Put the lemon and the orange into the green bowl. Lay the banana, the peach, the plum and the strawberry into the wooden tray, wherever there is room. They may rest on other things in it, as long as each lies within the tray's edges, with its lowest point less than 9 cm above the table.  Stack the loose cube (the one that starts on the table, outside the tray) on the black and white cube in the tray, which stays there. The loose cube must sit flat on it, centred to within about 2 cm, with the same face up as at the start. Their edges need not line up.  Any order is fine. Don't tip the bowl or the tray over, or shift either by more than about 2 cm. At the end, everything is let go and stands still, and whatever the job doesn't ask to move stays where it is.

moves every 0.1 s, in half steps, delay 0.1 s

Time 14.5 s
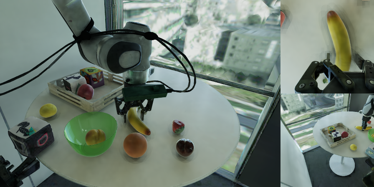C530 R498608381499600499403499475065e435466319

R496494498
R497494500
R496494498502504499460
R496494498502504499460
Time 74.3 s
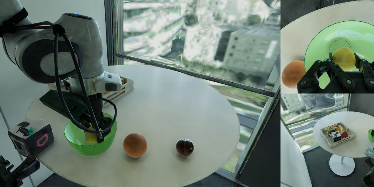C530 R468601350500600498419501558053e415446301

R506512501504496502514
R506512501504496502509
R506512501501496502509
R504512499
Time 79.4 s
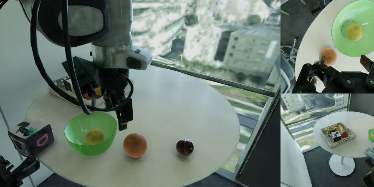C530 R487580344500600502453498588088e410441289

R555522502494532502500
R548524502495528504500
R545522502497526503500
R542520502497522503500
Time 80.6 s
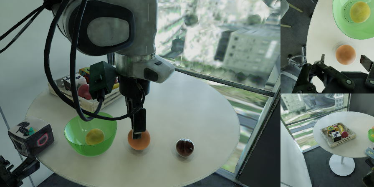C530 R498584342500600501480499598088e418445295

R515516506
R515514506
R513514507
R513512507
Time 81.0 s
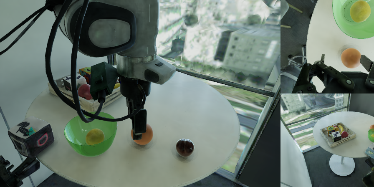C530 R499585342500600501481499598088e418445296

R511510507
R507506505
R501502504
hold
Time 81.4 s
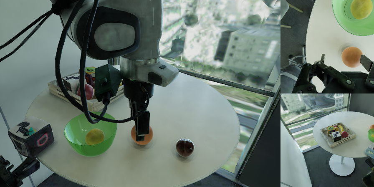C530 R500586343499600500482500598088e420446298

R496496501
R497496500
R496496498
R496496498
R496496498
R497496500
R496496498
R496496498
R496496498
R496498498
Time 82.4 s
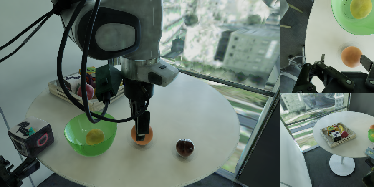C530 R500586343500600500482500598088e420446298

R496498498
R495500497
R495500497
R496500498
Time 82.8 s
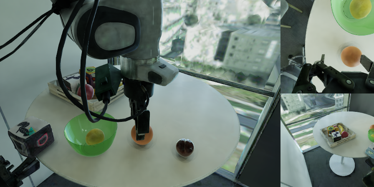C530 R500586343499600500482500598088e420446298

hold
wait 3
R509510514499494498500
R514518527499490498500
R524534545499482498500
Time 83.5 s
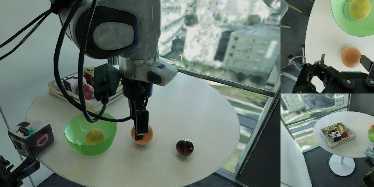C530 R499586343499600501482499598088e420446298

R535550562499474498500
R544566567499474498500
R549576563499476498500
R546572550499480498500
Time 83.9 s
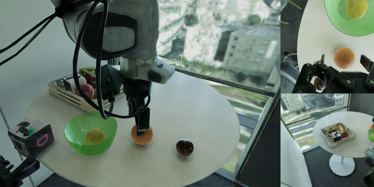C530 R500590351499600500471499596088e423449303

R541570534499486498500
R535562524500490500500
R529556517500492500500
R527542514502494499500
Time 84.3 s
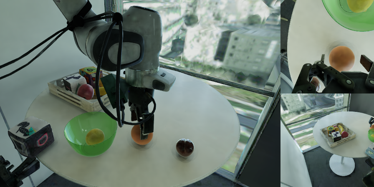C530 R502598354498600499467500594088e428454308

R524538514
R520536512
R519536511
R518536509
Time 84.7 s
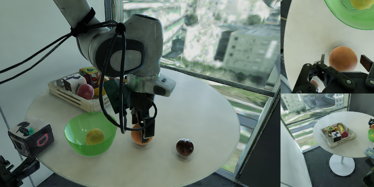C530 R503601355499600500467500594088e429456309

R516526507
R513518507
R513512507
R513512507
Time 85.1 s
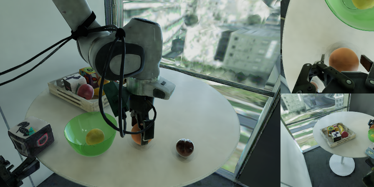C530 R503602354498600499467500594088e430456310

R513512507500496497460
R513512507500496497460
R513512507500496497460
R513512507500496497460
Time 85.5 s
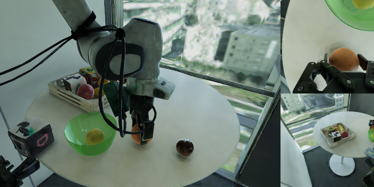C530 R503602355499600500467500594068e430456310

R512512506502496499460
R511514504500498500460
R508514504500498500460
R507514502500500500460
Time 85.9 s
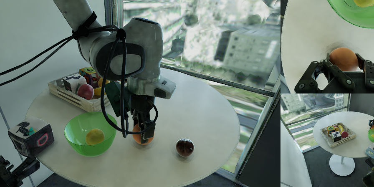C530 R504602355499600500465499594066e430457310

R504512499
R502512496
R499512496
R499512496
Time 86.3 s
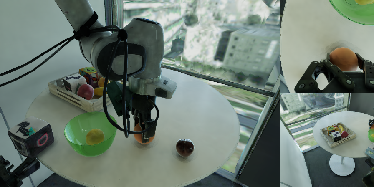C530 R505602356500600501465499594066e430456310

R499512496
R499512496
R499512496
R499512496
R499512496
R499512496
R499512496
R499512496
R497496493
R492480491
R491452489
R488424489497498500490
R481396487497496500490
R469376484497494503490
R451370478497490503490
R435374470497486503490
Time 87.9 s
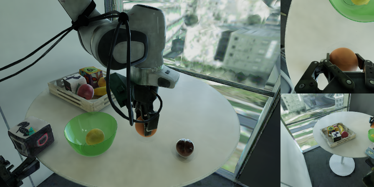C530 R506591357501600501462499592066e426452306

R413392460497480503490
R397408452495476504490
R385428447495472504490
R378444445497468503490
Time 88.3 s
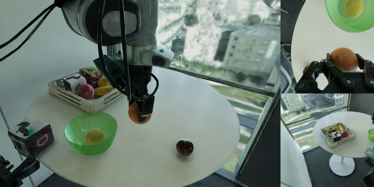C530 R497580355501600501452499588066e418446298

R374460443497466503490
R374470443497466503490
R375480444498466501490
R380488448500466500490
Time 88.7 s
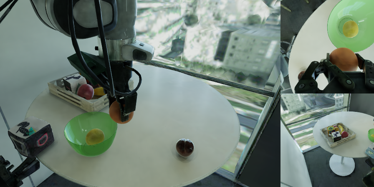C530 R483578350499600499439500579066e410442290

R386502451502466499490
R392514456502466496490
R410532462502472496490
R429540470502478496490
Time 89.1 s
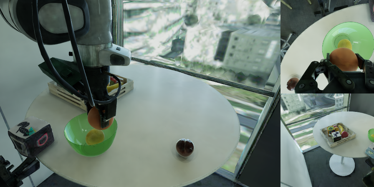C530 R471581345498600499428499570066e406440285

R450538476502484496490
R468534482500490497490
R480532488500494497490
R485530491
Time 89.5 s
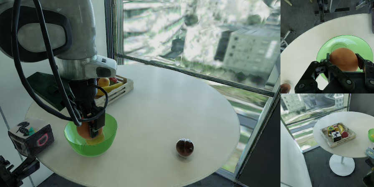C530 R465588343499600500424499565066e405440285

R488526494
R484526493
R482530491
R480536491
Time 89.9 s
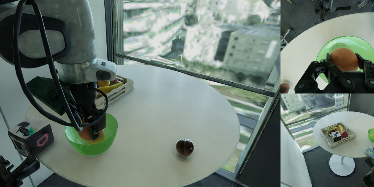C530 R465589343501600501423500564066e406440287

R478538489
R476536486
R473534483
R472534481
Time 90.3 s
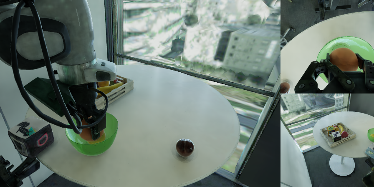C530 R466589343501600502423500564066e406440287

R473532483495500504490
R473532483495500504514
R473532483495500504509
R473532483495500504509
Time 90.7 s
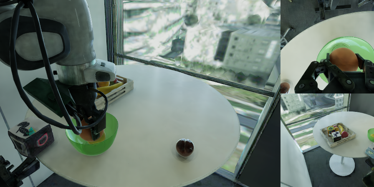C530 R465590343501600501423500564071e407440288

R476526486
R485510494
R494492502
R498484504
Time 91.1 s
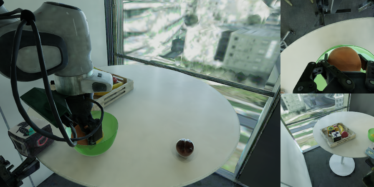C530 R462596341499600499422500563075e409441291

R500482503
R498484501
R497486500
R496490498
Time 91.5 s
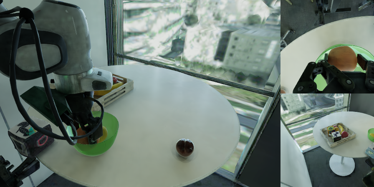C530 R463594342500600500423500563075e408441290

R496494495
R496498495
R498500494
R499502496
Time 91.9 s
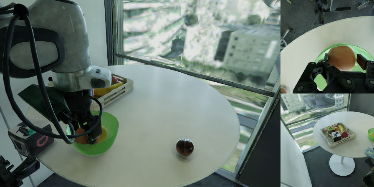C530 R462593342500600501423500563075e407441289

hold
hold
hold
hold
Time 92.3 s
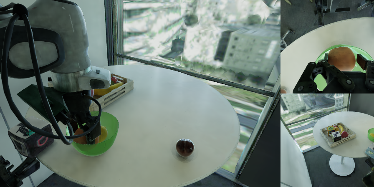C530 R462594341500600500423500564075e407441289

R504500502
R504500502
R504500502
R504500502
R504500502
R504500502
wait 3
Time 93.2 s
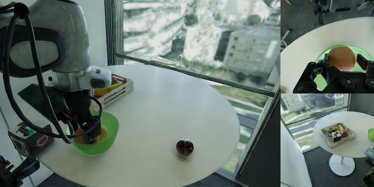C530 R462593341500600500423500564075e407440288

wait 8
R499486496
R498470494
R516450497
R534432501
R557432503
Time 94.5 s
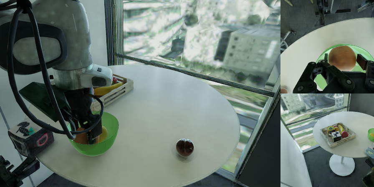C530 R464590341499600498423500564075e407440287

R572440503
R582456503503498500508
R588472504501496502508
R590486507501494502505
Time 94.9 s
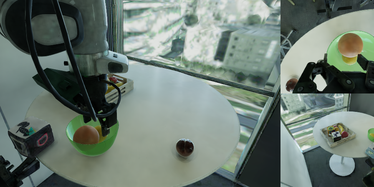C530 R476582341500600499424501565083e407440285

R593500510501494502500
R593510513500494503500
R594514514501496504500
R595516516501496504500
